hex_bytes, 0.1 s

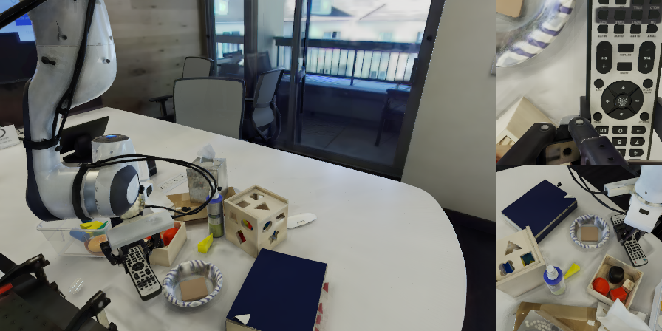R -286 568 605, -1 100 2, -82 0 -57, 49. Camera 642, 0 44 90, 100 1 0

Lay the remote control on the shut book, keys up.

89475273C7EC80483EE62
